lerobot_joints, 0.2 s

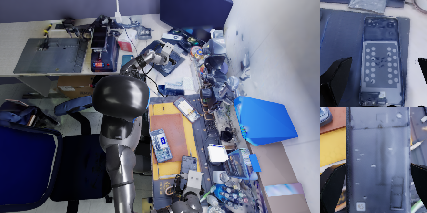R joints -48 -85 47 -1 38 14 63, 255 -201 80, 8 50 -87, 98 -17 -1, 71. L joints 12 58 48 1 -89 52 50, 183 472 66, 40 59 -70, 83 -56 0, 81. Camera 135 -167 800, -1 40 -92, 100 2 0
{"right_j1.pos": -48.2, "right_j2.pos": -84.6, "right_j3.pos": 47.0, "right_j4.pos": -1.0, "right_j5.pos": 38.2, "right_j6.pos": 13.7, "right_j7.pos": 63.2, "right_grip.pos": 87, "left_j1.pos": 11.6, "left_j2.pos": 58.2, "left_j3.pos": 47.6, "left_j4.pos": 1.0, "left_j5.pos": -88.9, "left_j6.pos": 51.6, "left_j7.pos": 50.1, "left_grip.pos": 99}

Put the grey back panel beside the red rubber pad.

{"right_j1.pos": -48.2, "right_j2.pos": -84.6, "right_j3.pos": 47.0, "right_j4.pos": -1.0, "right_j5.pos": 38.2, "right_j6.pos": 13.7, "right_j7.pos": 63.2, "right_grip.pos": 37, "left_j1.pos": 11.1, "left_j2.pos": 58.5, "left_j3.pos": 47.1, "left_j4.pos": 1.7, "left_j5.pos": -88.5, "left_j6.pos": 51.3, "left_j7.pos": 50.0, "left_grip.pos": 100}
